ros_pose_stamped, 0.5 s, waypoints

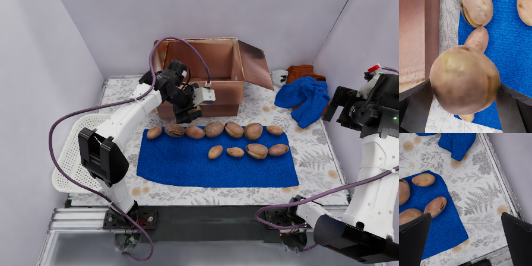R 246 -410 308, 69 -28 -67, -39 -92 -1, 84. L 362 78 198, 23 -49 -84, -97 -11 -21, 71. Camera -126 23 852, 51 2 -86, 0 -100 -2
right_pose: {position: {x: 0.2462, y: -0.4104, z: 0.3084}, orientation: {x: 0.895, y: -0.182, z: 0.399, w: 0.077}}
right_gripper: {position: 0.0839}
left_pose: {position: {x: 0.3616, y: 0.0781, z: 0.1981}, orientation: {x: 0.698, y: -0.659, z: 0.263, w: 0.101}}
left_gripper: {position: 0.0714}

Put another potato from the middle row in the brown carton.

right_pose: {position: {x: 0.2463, y: -0.4101, z: 0.3085}, orientation: {x: 0.895, y: -0.183, z: 0.399, w: 0.076}}
right_gripper: {position: 0.0842}
left_pose: {position: {x: 0.4236, y: 0.0897, z: 0.3078}, orientation: {x: 0.721, y: -0.539, z: 0.423, w: 0.104}}
left_gripper: {position: 0.0304}
